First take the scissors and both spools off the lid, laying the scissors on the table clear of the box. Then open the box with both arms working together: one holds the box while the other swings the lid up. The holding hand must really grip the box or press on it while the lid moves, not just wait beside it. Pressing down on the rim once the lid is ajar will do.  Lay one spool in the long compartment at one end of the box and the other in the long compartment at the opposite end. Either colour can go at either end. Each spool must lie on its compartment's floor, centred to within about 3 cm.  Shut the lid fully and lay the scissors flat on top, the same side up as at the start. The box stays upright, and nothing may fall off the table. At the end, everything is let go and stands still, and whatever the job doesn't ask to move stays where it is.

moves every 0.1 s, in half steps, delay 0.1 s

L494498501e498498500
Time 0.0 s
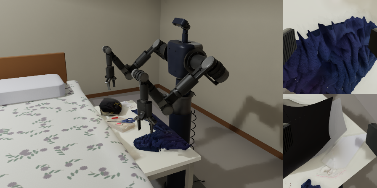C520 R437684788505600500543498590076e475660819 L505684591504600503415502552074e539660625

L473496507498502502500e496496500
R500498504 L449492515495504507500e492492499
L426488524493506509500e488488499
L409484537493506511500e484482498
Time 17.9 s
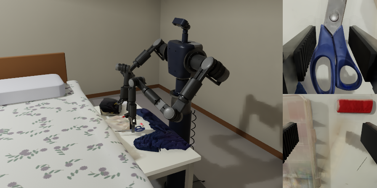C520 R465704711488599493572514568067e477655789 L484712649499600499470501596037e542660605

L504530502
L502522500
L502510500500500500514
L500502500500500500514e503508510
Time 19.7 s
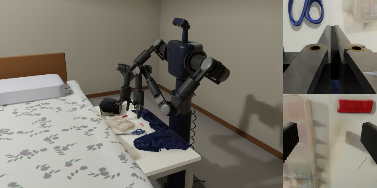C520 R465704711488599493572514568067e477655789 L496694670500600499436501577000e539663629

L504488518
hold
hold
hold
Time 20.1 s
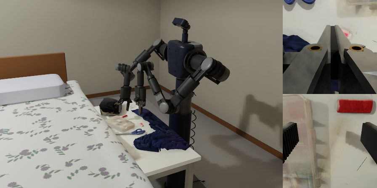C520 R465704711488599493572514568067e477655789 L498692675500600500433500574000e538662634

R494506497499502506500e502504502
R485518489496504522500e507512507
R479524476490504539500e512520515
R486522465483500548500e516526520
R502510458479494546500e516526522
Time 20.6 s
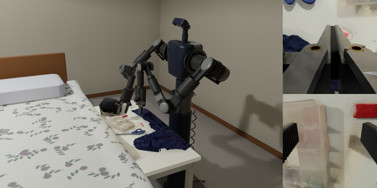C520 R461707707467594488570533564067e479657791 L498692675501600500433500574000e538662634

R518498456478490536500e514522519
R521496470484492522500e509514513
R513500491493496509500e505506506
R504500498
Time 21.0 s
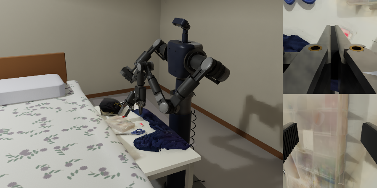C520 R462707700448581474557556560067e481661794 L498692675501600500433500574000e538662634

hold
hold
hold
R494512501498502502487
R490522501494502505487
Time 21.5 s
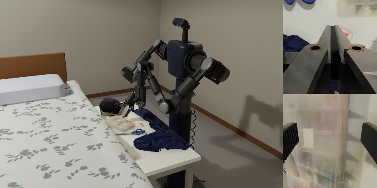C520 R462707699447580473556557560066e481661795 L498692675501600500433500574000e538662634

R490528503494502505490
R485522495e489492507
R483516488e483480494
R480506484
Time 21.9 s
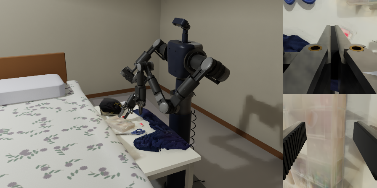C520 R460712699445579472556560557053e482662797 L498692675501600500433500574000e538662634

R489502491
R495500494
R498484498
R500470500e479472492
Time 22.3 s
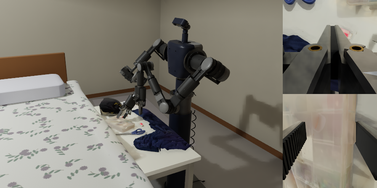C520 R458712697445579472556560557053e480660796 L498692675501600500433500574000e538662634

R498456496e473464487
R491446493
R489440487
R486436485
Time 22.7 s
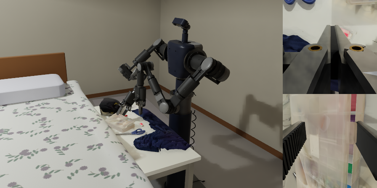C520 R458704697445579473557559558053e476654794 L498692675501600500433500574000e538662634

R491460489
R495486494e488482497
Re492488501
hold
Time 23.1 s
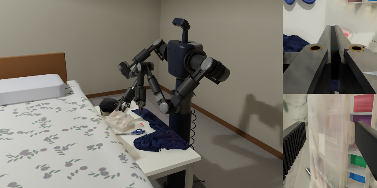C520 R456697695445578472556560557053e474650791 L498692675501600500433500574000e538662634

hold
hold
L492512505498498504500e506508499
L475542511496492517500e522524496
L459570516495490527500e539542492
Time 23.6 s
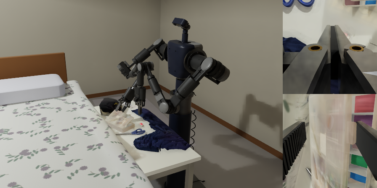C520 R456697695445578472556560557053e474650791 L496693676496600499432498573000e539663634

L460584518493492531500e549550491
L468572519493496529500e550546493
L484548516496500521500e536532496
L497522508499500508500e518514498
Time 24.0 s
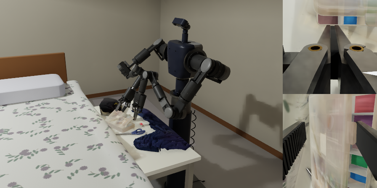C520 R456697695445578472556560557053e474650791 L487706680475597495430486570000e547671632

L502508502
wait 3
L500502498
L500504498
L500504498
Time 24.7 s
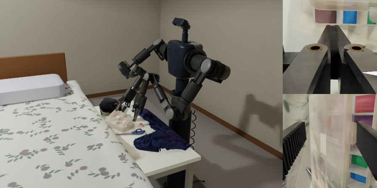C520 R456697695445578472556560557053e473650791 L486708680473596494430484570000e549673632

L500504498e512510517
L498504498e514512521
L500506504502500498500
L500506500
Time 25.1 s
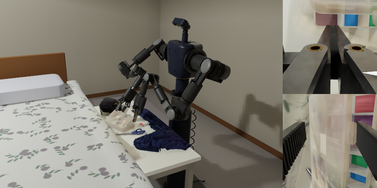C520 R456697695445578472556560557053e473650791 L486709680473596494430484570000e551674634

L500504498
L500504498
L498506498e512508515
L498504498e512508517
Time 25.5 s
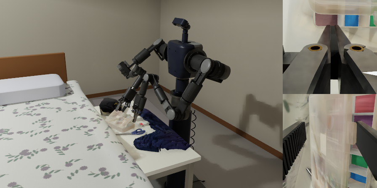C520 R456697695445578472556560557053e473650791 L486710679473596494430485570000e551674634

L502504504
hold
hold
hold
R498490496501496494488
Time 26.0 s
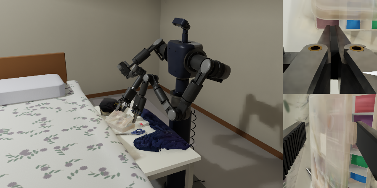C520 R456697695445578472556560557053e473650791 L486710679473596494430485570000e553675636

R495478492503492490488
R487470491503492490492
R485474491503494490493
R483474490503498490493e479462494
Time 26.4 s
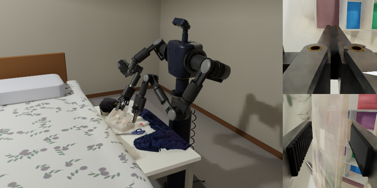C520 R456693693453583471557554563039e471645791 L485710679473596494430485570000e553675636

R485474487503498488494e479460492
R482472486503496490500 Le507504513
R487480491501498492500 Le507504513
R487484489 L502502502
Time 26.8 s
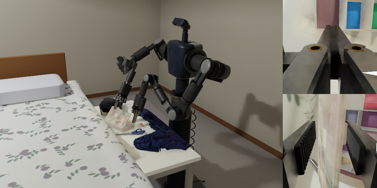C520 R453689691460587472559548565032e468640789 L485710679473596494430485570000e553676637

R484482485502500496500
R484482482502498496500
R484480482500498496500
R484482485500500496500
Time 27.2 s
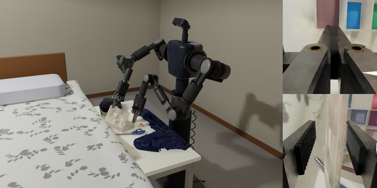C520 R450686688463589472560545566032e467637787 L485710679473596494430485570000e554676637

R482486484502500496500
R482488480502500496500
R484486480501500494500
R484486480
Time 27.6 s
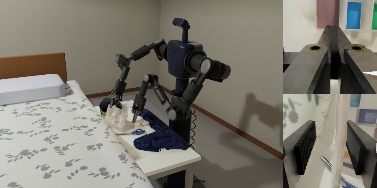C520 R447683685466590473561543566032e467634784 L485710679473596494430485570000e554676637

R484486482500498496500
R484490482
R480492480 Le505502510
R482492480500500498500 Le505504510
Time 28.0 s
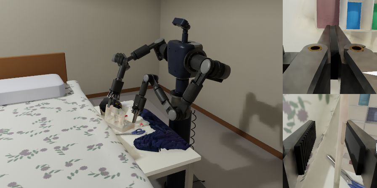C520 R443681681469591473562541567032e467631780 L485710679473596494430485570000e554676637

R482492480498500496500 L502502502
R482492480
R482496482498498498500
R482498480
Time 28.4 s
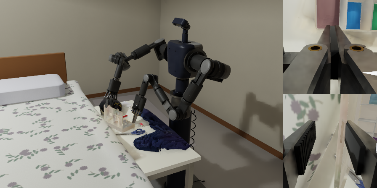C520 R439680677470591472562541567032e468628777 L485710679473596494430484570000e554676638

R480498480
R482498478498500498500
R484498480
R500474498e494476499 L504478504500502498520
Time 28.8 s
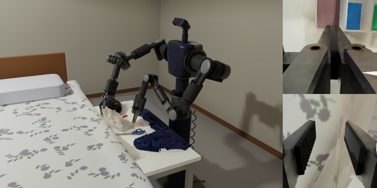C520 R435680673472591471562541567032e468626775 L486710679473596494430485570000e554676639

R515448513e487468507 L507454507500502498520
R528430541511502489535 L519436512501514492540
R541428568522506476535 L536428514500528484540
R522450538513504485525 L519452510501518492540
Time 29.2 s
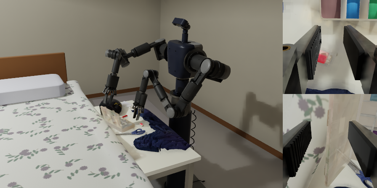C520 R441668681480596479567529568061e466619774 L492700681481598496437491577042e550673642

R502480504502500498507 L499482506502504500525
L498498500500500500512
hold
hold
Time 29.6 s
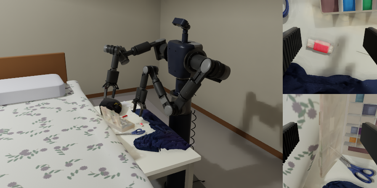C520 R441665682481596480567528569066e466615773 L491697681481598497439490578066e547670643

hold
L500506504500504498500e497498494
L505518512499516494500e487492475
L515532513499528488500e477484452
L525542506498534482500e471476437
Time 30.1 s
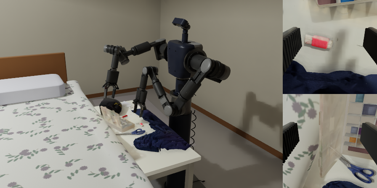C520 R441665682481596480567528569066e466615773 L493700684485599499445492583066e546669640

L532546495496532478500e471472435
L531538485496524480500e474472442
L521522486499514486500e484482459
L507508489497504494500e494492482
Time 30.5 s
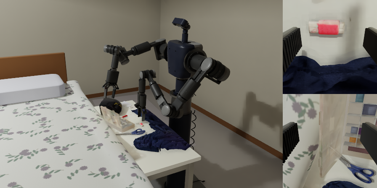C520 R441665682481596480567528569066e466615773 L500709684500600501464499593066e541665629

L500502496
hold
hold
hold
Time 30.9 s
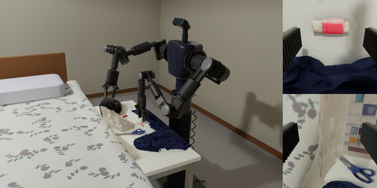C520 R441665682481596480567528569066e466616774 L500709684501600500464500593066e540664627

R506528519502502498500e495518515
R529596569509506489500e489560551
R566672632518508480500e490602596
R602708675526506475500e498622623
R619690681528504475500e508610622
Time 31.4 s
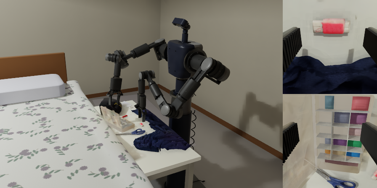C520 R452688699490599488572516568066e465628784 L500709684501600500464500593066e540664627

R594626631520502482500e513574585
R540554560507500491500e508532539
R507512513
hold
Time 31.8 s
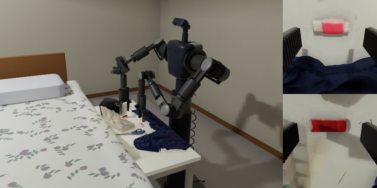C520 R467710721500600500574500568066e466642800 L500709684501600500464500593066e540664627

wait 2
R500512498 L500512498502502502500
R502524496 L498524498502506502500
R502528496502502500500 L500530496500506500500
R502522498 L500522496e520522514
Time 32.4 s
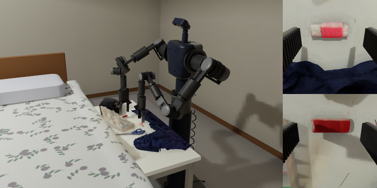C520 R466712720500600499574501567066e466643800 L499712684499600501467499594066e541665626

R502522498 L500522498e524526522
R502526500 L505528506
R502530500 L504530502
R502522500 L502522500
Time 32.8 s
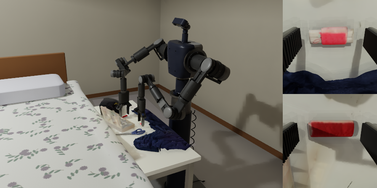C520 R466717719500600499574500567066e468644799 L499717683499600500467499594066e545669628

R502510502500500500474 L502510500500502500475e514514515
R500502500500500500474 L502502500500502500475e512512515
R500500500500500500482 L504502504502500498482
R500500500500500500492 L500500502500500500492
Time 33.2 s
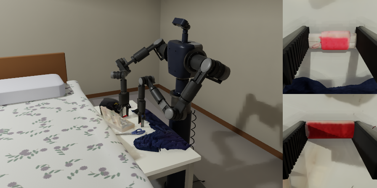C520 R467719719500600499574500567050e468645800 L499719683499600500468499595050e547671629

R500502500500500500491 L500500500500500500492
R500502500500500500491 L500500500500500500492
R500474500 L500474500
R500448502 L500448500
R484442485 L471438489502516500490
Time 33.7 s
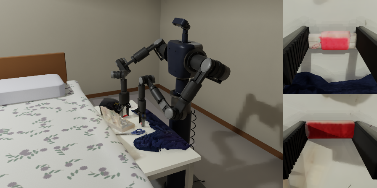C520 R467717720501600500574499567050e468644799 L500716683500600500468500595050e546669629

R471446469 L441438474502534500490
R468446463500498500490 L426436463498536502490
R468444463 L426436461498536502490
R482466478 L455460476500518502490
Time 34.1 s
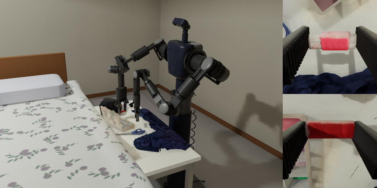C520 R462706715501600500573499568050e466638794 L490704678501600501492499600050e537660627

R495488490 L483484490
hold
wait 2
L498502500500504500490e500498498
L496504498500514500490e495494494
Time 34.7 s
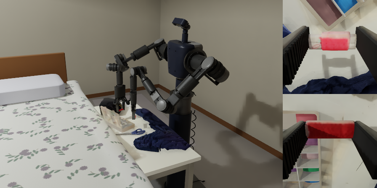C520 R460702712500600499573500568050e465635791 L485700676500600501496499600050e533655625

L490506497498526500490e493488489
L483508496498536500490e488482483
L481510492498544500490e488478479
L479512488498548500490e487476475
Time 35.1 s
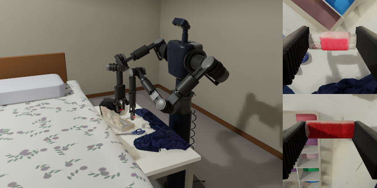C520 R460702712500600499573500568050e465635791 L484702676500600500519500598050e532653622

L476512484500550500490e487474473
L474512483500550500490e487472471
L476512480498548500490e487472473
L478510480498542500490e490474477
